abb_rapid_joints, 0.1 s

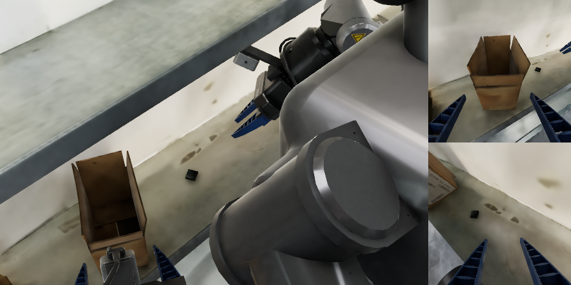R joints -13 -39 20 -133 132 -74 105, 323 -57 59, 34 56 -75, 61 -74 -28, 51. L joints 58 30 17 -128 -45 -39 15, 221 287 101, 87 -42 -27, -44 -90 0, 100. Camera -123 416 788, 47 -43 -77, -67 -74 0
T_ROB_R: MoveAbsJ [-12.8,-39.4,20.3,-133.4,132.2,-74.2,104.5], vmax, fine, tool0;
T_ROB_R: g_MoveTo 50.7;
T_ROB_L: MoveAbsJ [58.2,30.4,17.0,-128.0,-45.0,-38.5,15.3], vmax, fine, tool0;
T_ROB_L: g_MoveTo 100.3;

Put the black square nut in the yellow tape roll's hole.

T_ROB_R: MoveAbsJ [-23.1,-36.0,33.0,-130.9,140.6,-77.3,114.2], vmax, fine, tool0;
T_ROB_R: g_MoveTo 49.9;
T_ROB_L: g_MoveTo 100.6;
